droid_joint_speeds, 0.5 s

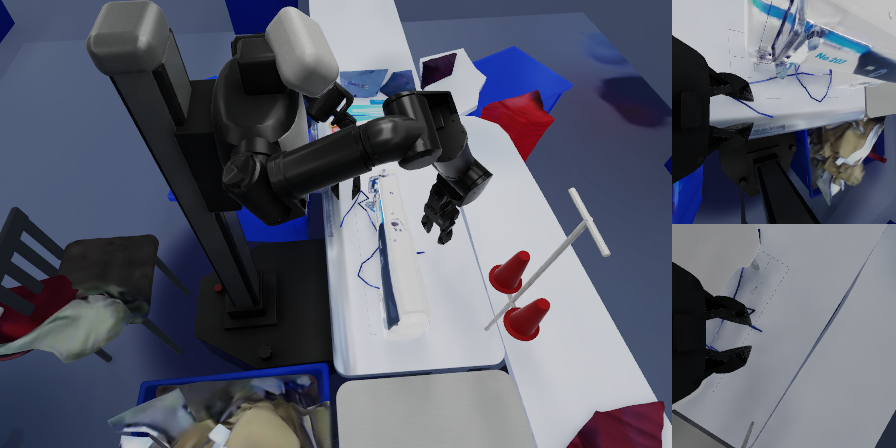R joints 58 -177 -22 -88 -153 30 -5, 464 -112 118, 9 5 -100, 50 -87 0, 41. L joints -6 62 -45 -142 -3 49 -52, 219 99 77, -6 -50 -86, -99 12 0, 40. Camera 95 -715 1111, 6 56 -82, 99 -11 0

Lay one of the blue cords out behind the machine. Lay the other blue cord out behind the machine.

[0.32, 0.03, -0.16, 0.36, -0.32, 0.21, -0.39, 0.55, 0.00, 0.00, 0.00, 0.00, 0.00, 0.00, 0.00, 0.55]
